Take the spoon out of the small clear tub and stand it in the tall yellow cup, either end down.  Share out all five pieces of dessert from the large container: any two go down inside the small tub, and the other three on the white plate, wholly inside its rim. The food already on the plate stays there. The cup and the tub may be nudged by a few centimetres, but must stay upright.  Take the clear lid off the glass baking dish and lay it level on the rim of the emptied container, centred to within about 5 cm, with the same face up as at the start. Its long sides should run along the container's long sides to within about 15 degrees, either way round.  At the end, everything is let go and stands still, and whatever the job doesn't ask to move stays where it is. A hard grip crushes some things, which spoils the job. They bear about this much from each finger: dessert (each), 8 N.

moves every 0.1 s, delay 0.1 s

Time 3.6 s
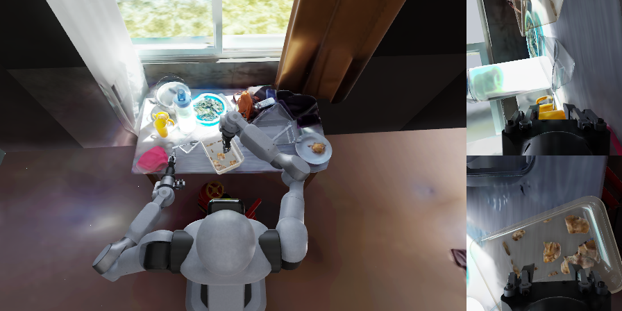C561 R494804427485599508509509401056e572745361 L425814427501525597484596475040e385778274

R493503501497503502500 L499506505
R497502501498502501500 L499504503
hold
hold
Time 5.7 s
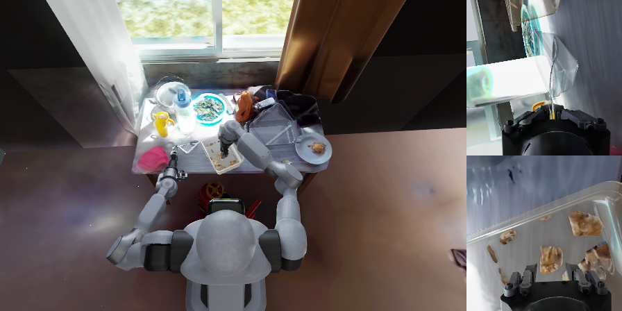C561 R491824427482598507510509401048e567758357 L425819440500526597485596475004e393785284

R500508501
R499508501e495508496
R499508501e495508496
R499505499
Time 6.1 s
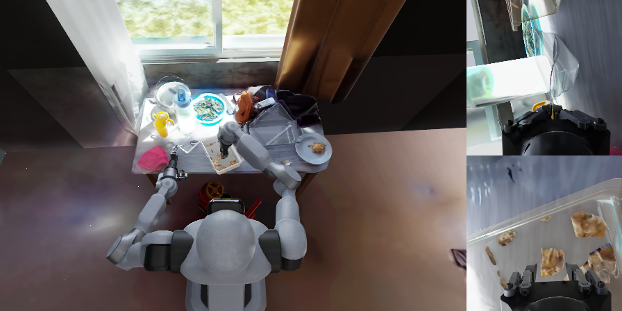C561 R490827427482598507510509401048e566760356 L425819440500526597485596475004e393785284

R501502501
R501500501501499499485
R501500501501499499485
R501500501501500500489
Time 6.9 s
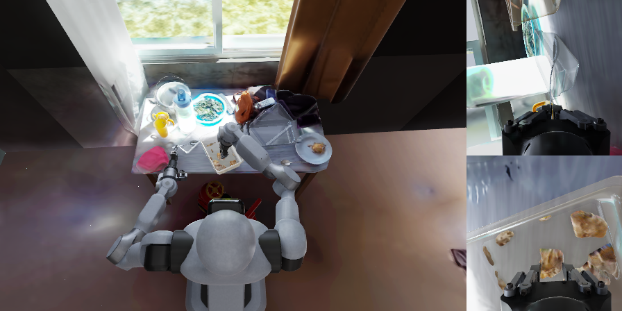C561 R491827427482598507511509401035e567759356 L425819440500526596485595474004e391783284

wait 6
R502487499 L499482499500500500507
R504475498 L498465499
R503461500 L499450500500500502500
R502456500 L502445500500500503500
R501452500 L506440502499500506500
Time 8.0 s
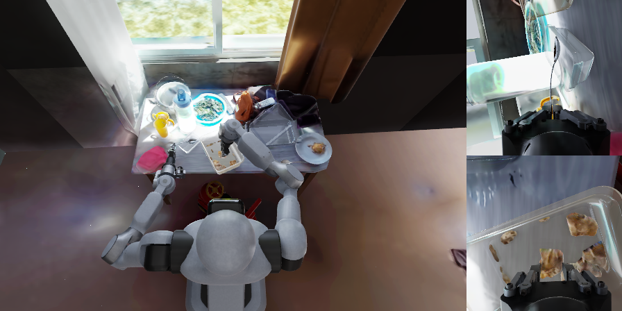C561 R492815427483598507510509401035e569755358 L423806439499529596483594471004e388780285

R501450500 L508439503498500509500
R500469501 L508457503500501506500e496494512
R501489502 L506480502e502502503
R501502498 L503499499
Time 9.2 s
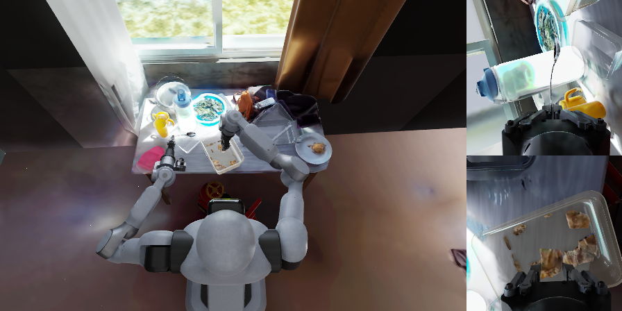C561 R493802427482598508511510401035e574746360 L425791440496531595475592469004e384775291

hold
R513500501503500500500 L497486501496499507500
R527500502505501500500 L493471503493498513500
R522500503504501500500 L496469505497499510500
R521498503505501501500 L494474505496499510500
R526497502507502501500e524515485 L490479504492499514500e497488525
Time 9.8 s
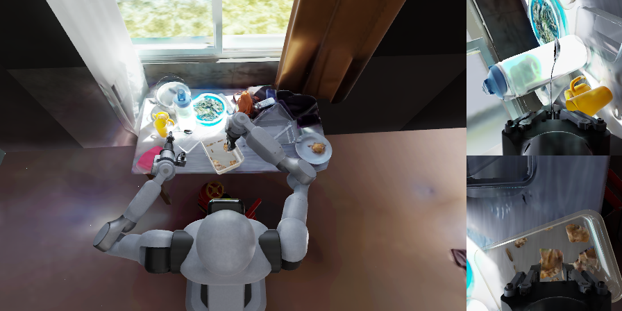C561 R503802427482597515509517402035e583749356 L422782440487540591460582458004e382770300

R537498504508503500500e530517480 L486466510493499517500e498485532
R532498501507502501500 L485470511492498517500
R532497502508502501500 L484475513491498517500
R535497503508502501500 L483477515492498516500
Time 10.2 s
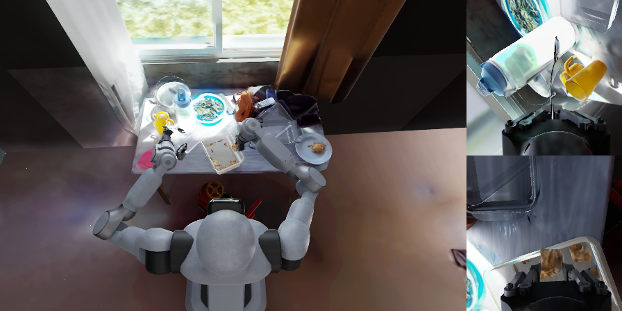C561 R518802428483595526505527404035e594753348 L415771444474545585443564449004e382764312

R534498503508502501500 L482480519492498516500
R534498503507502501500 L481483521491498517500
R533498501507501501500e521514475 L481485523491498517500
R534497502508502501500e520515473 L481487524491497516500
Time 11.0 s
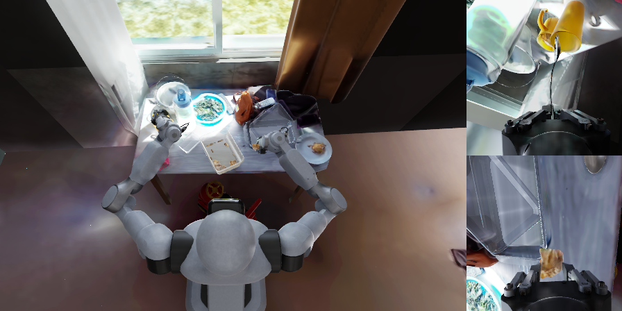C561 R544801430483588544500545411035e611760328 L401761461452547574427526437004e390754333

R535501505507503500500e509517472 L484501516496499507500
R534501506507503501500 L493501505
R535502508503504501500 L498501500
R536503508498505502500
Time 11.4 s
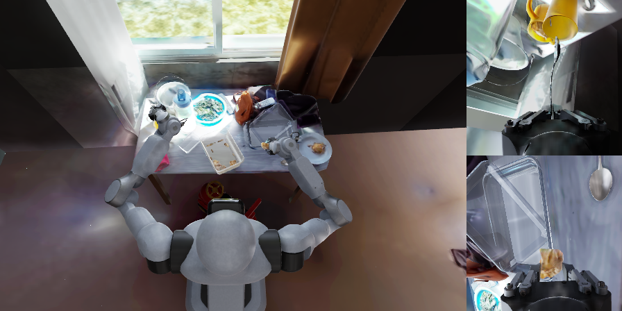C561 R559802432484584551495551414035e615764319 L397762465449546572426519435004e392752337

R535504511496506502500e496506499
R537504512496507501500e494507502
R534506513496506502500
R535506514496506502500
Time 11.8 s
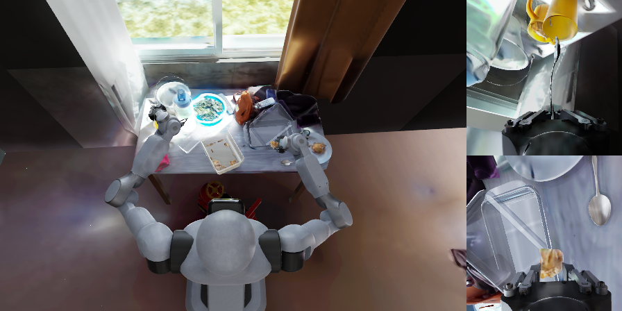C561 R572805436486587547487546412035e615764319 L397762465449546572426519435004e392752337

R535505514496506502500
R535505514496506502500
R535506514496506502500e494499509
R535505514496506502500e493500511
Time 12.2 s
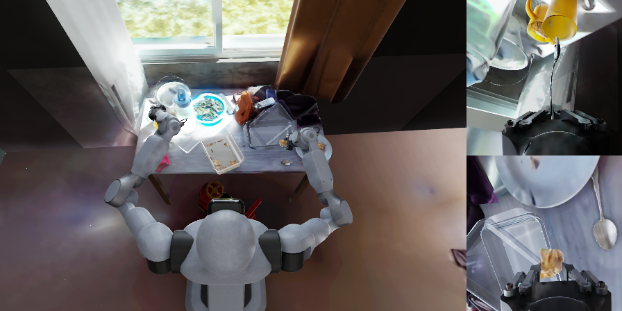C561 R584807440487589543480540411035e614763321 L397762465449546572426519435004e392752337

R534505515496506502500
R535505515496506501500 Le498495501
R535506514496506501500 Le498495501
R534507513496506501500
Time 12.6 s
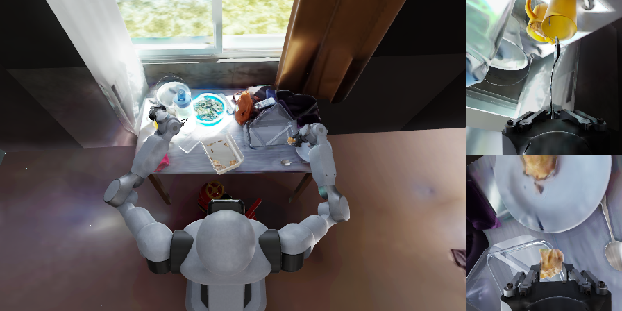C561 R599809445488592539472534410035e612760327 L397761465448546572426519435004e391751337

R534507513496506502500
R534507513496506502500
R535507512496506501500
R534507512496506501500
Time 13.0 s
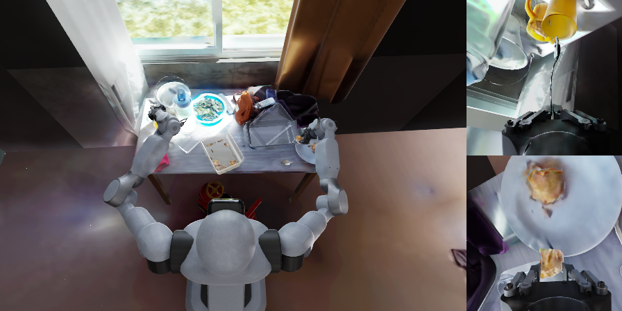C561 R612812450489593534464529411035e609755335 L397762465449546572426519435004e391751337

R534509512495506502500
R534510512495507502500
R529518510497505501500
R523525507
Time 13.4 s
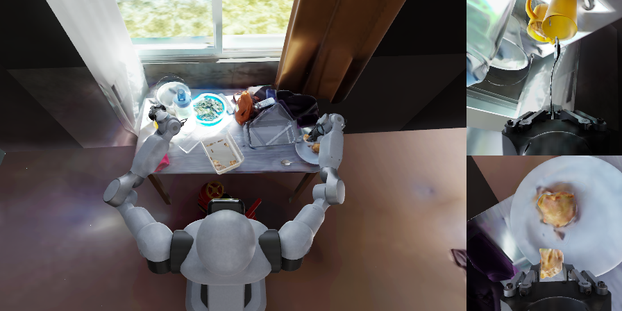C561 R623815454489594532459525412035e605750342 L397762465449546572426519436004e391751337

R514527502
R507523500
R502513500
R501505500
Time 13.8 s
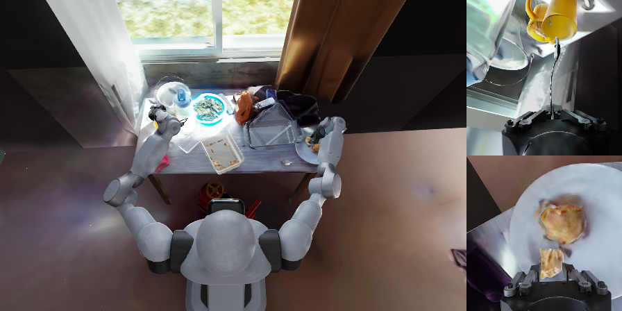C561 R626825455489595530458523412035e601747347 L397762465449546572426519435004e391751337

R501499501500500500512
R500499501500500500512
R500500500500500500509
hold
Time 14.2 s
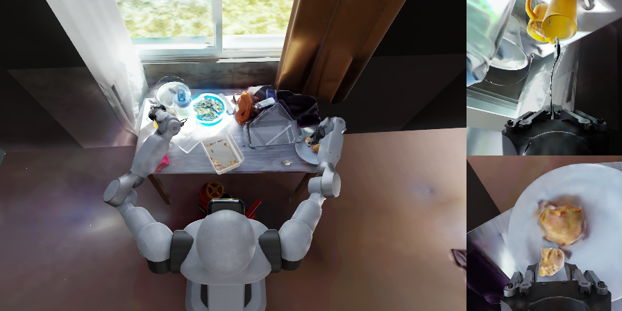C561 R626824455489595530457523413046e601747347 L397762465449546572426519435004e391751337

hold
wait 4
R500487499
R501475498
R498467499
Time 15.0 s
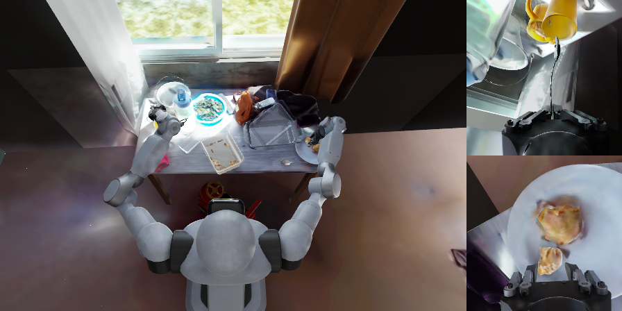C561 R627819454489595530457523412046e602746346 L397762465449546572426519435004e391751337

R494469500
R493475501
R494480501 Le498495501
R495484500 Le498495501
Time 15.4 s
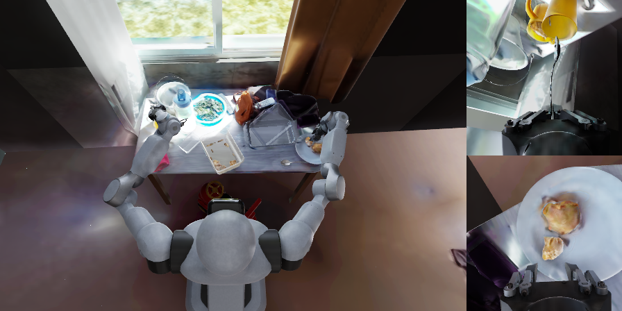C561 R625811453489595530458523412046e605746344 L397762465449546572426519435004e391751337

R495486500
R495488500
R496490500
R497492500
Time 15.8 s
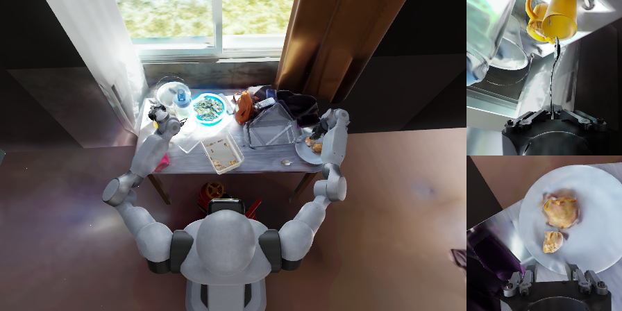C561 R623806453489595530458523412046e606746343 L397762465449546572426519435004e391750337

R497492500
R497491500
R497492501
R499495501
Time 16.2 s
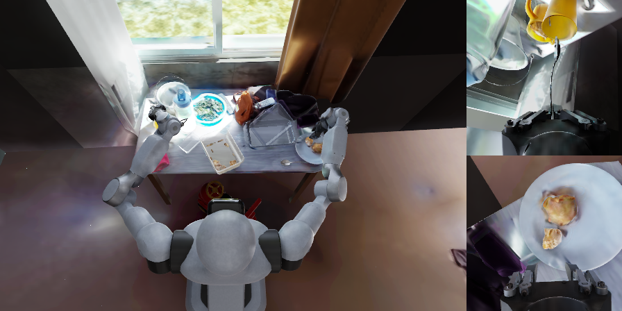C561 R622804453489595530458523412046e606746343 L397762465449546572426519435004e391750337

R500497501
R500498500
R500498500
R500498500
hold
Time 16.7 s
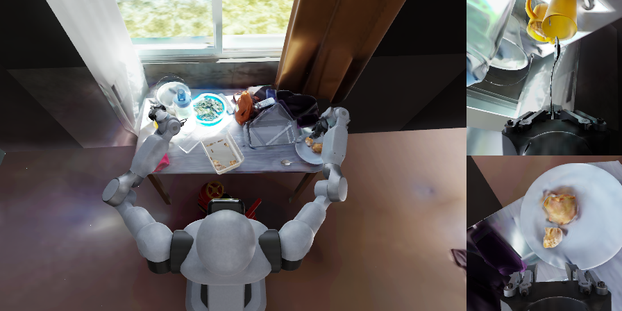C561 R622804453489595530458523412046e607746342 L397762465449546572426519435004e390750336

hold
R487498495500494498505 L500513500
R474497490501489495505 L500525500
R466498488501486494500 L499535498
R464499487500486494500 L499536498
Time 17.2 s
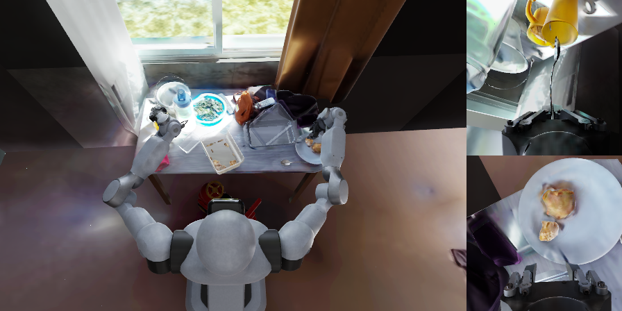C561 R614802450490595530469525408050e608749339 L397769466449546573426520436004e391752335

R466498487500486494500 L500535498
R466498487501486494500 L500535498
R467499487501485494500 L501532498
R466499487501485494500e508498493 L502530499
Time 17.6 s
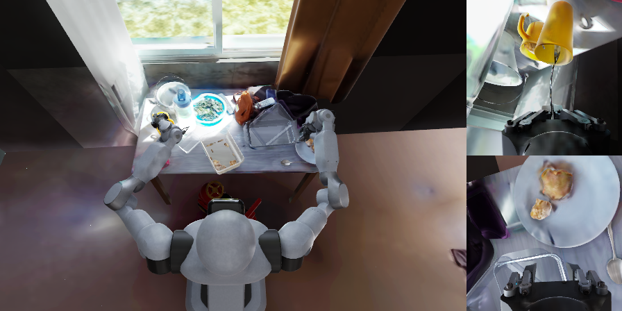C561 R600801445492595529489528405050e610752336 L396781465449546573426519435004e391756333

R466499487500486494500e508496494 L502526499
R468499486500486493500 L502523499
R466497487501486494500 L501521500
R467498487501486494500 L502522500
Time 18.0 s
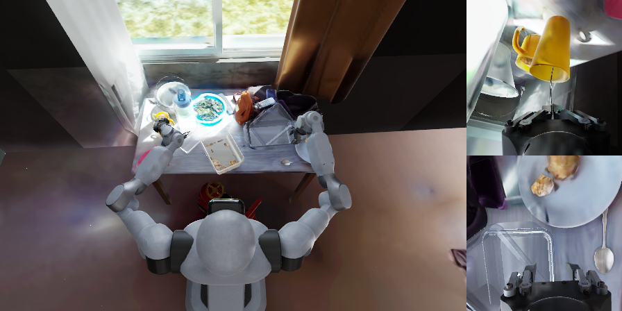C561 R585800440494596528512528405050e612751334 L396791465449546573426520435004e392759332

R468499486500486494500 L502515499499500500516
R467499487500486494500e503491502 L503507498499500500516
R465499487501486494500e504489503 L503500499500500500523
R467497487501486494500 L503499498500500500514
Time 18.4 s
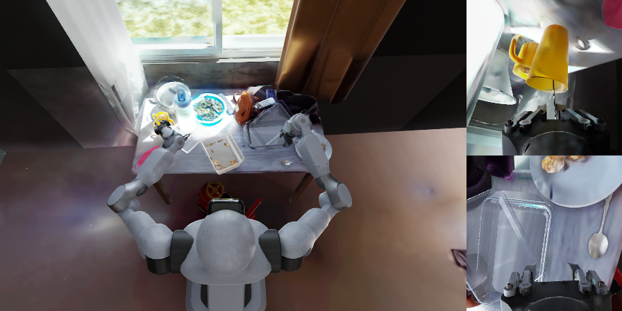C561 R572799435497596527532527409050e612750335 L396793465448546572426519435024e392759331

R467497487501486494500 L510491490500500500511
R466498487501486494500 L516483481500500500505
R465498487501485494500e498488509 L521478478500501500505
R466497487500485494500e498485510 L521478477
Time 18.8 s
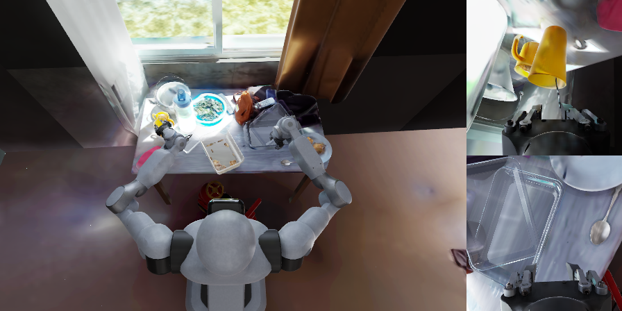C561 R559798430499596528551524418050e611748337 L401787457448546572427519434033e391759330

R481498493500491496500 L526488479496501498500
R493500498500497498500 L530498480492501496500
L534500483490502495500
Re505487500 L535498484490502495500
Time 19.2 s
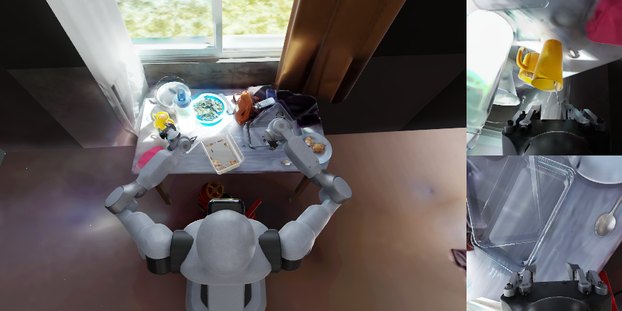C561 R555798429499596527556523420050e612744338 L412786449451557565427514433034e390755333

Re506485500 L533498484491502495532
R503500500 L533499483491502495532
L529496483491501497523e483413527
L523492483491501499507e495423524
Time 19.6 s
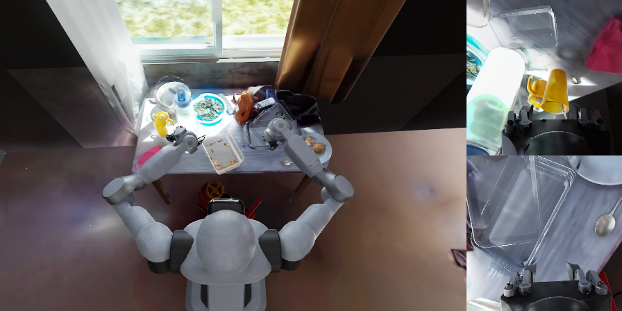C561 R555798429500596527556523420050e612742339 L425787441457570557427511432065e390739340

L526495483491502499500
Re505489500 L528498483490502498500
Re505489500 L532500483490502497500e513461516
L530498485491502497500
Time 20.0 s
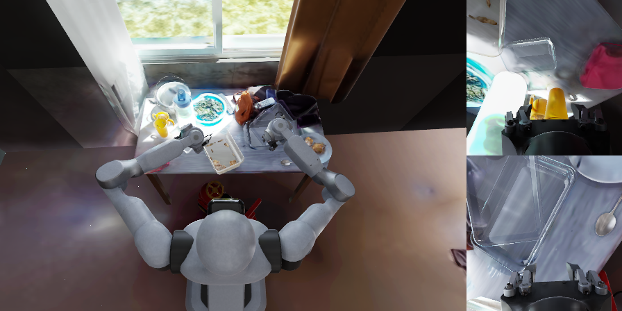C561 R555798429500596527556522420050e613740339 L437787433462580547426504433066e392720347

L528499485491501497500
L530502484490501496500e517474513
L530503486490502497500
L529503487490502497500
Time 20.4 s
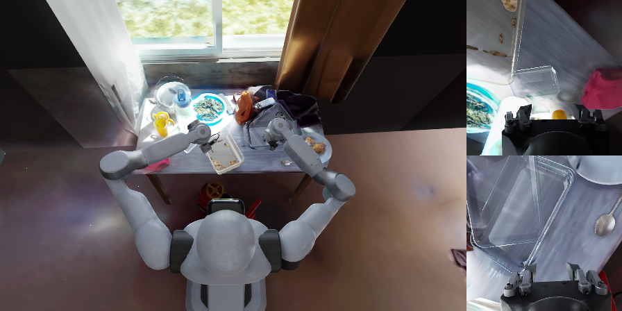C561 R555798428500596527556522420050e613740339 L447788427467587536425499433066e398712351

L531507486489501496500e520487512
L531506488490501496500e521486512
Re503494500 L530508489491501497500
Re503493500 L530510489490501497500
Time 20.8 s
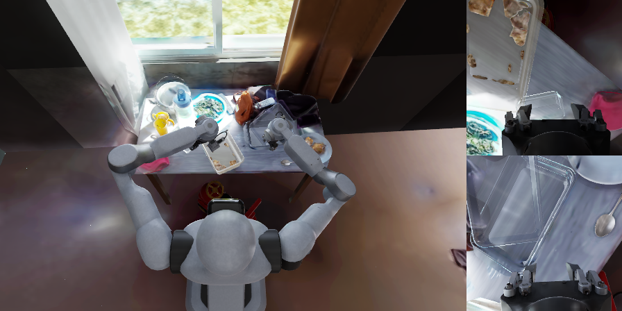C561 R555798429500596527556523420050e613739339 L461791420473594521424493435066e407708356

L531512488489501496500
L531512489490501496500e523494511
L530512489490501496500e524493510
L529511490490502496500
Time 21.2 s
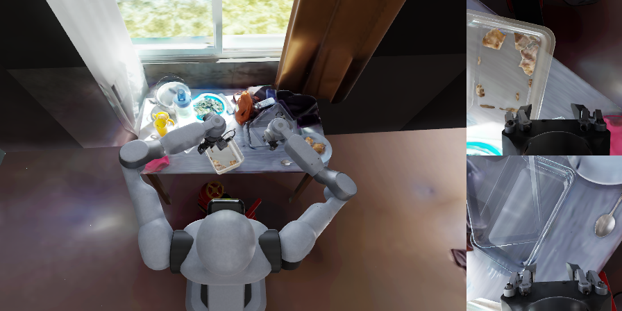C561 R555798429500596527556523420050e614738339 L472795415478597508423488437066e415708360

L529511491490501496500
L531513489490501496500
L520508493494501498500e520491506
L517507494494501498500e519486504
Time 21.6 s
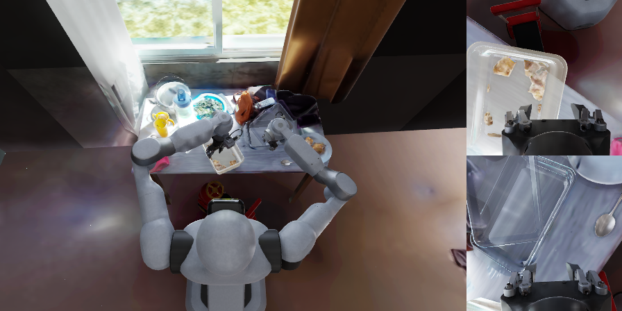C561 R555798429500596527556522420050e614738339 L484800410484599496421485440066e423708363

L515505496495501499500
L518507494495501498500
L511506495496501498500
L509505496496500499500e514489502
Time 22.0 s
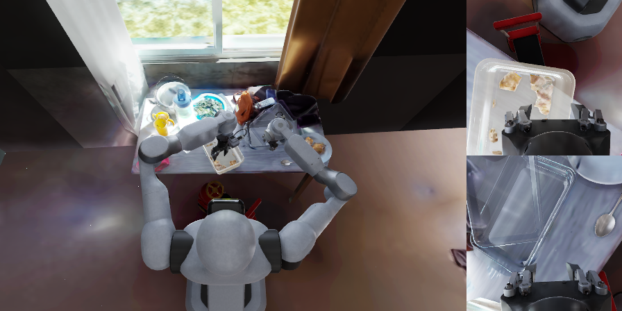C561 R555798429500596527556522420050e614738339 L489802408487598488421483441066e430705364

L510504496496500499500e517485502
L508503498498501500500
L506503498498501500500
L507504497498501499500
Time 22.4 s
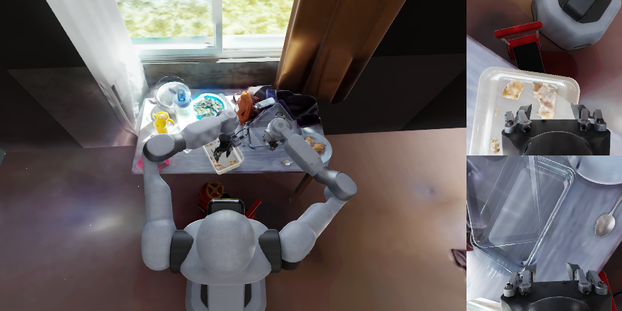C561 R555798429500596527556522420050e614738339 L492803408488598485420482442066e434703365

L509504496497501499500e512493501
L508504496497501499500e514491501
L505502499
L502501499
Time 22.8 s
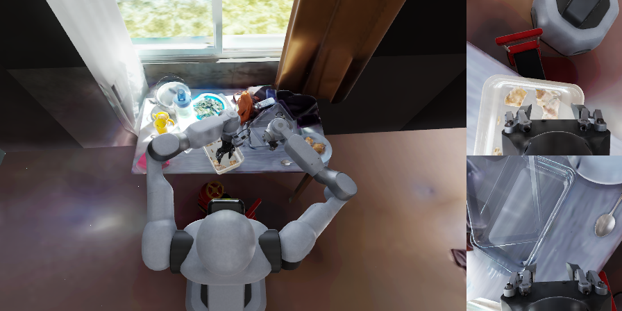C561 R555798429500596527556522420050e614738339 L494804406489598482420481443066e437702365

L502501499
L502501499
L502500499
L502500499
L502501499
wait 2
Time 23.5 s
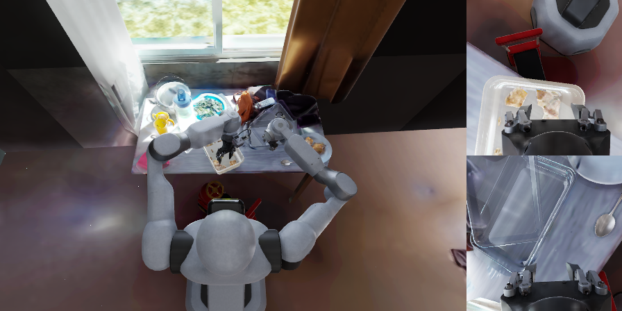C561 R555798429500596527556522420050e614738339 L495804406489598482420481444066e438702365

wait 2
L500513499499499500493
L499527498499498500493
L498534497499498501494
L497530497
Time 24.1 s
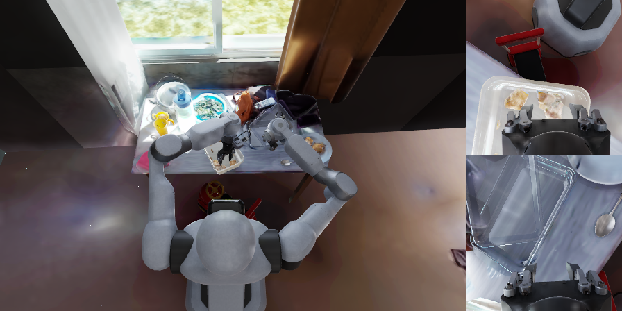C561 R555798429500596527556522420050e614738339 L495812405489598481421480442060e439706366

L499520498499499501500
L498516498
L498515499
L498515499
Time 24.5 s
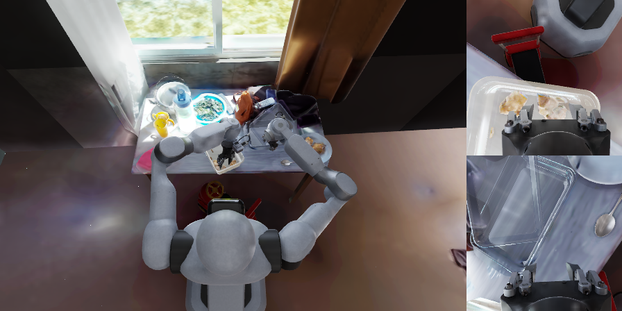C561 R555798429500596527556522420050e614738339 L495819405489597480421479442059e440710366

L498509499
L499507499
L499507499
L498508498e501499500
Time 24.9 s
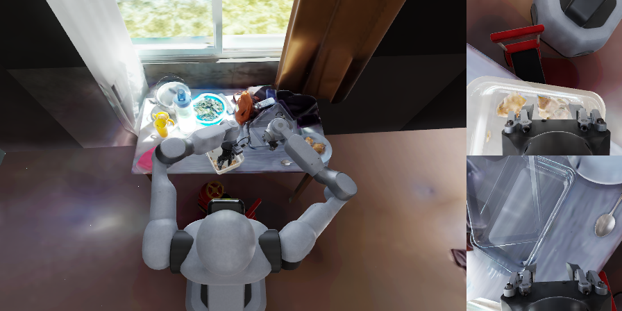C561 R555798429500596527556523420050e614738339 L494823404489597480422479442059e440712366

L498508498e501499500
L498507499
L499506499
L500504499
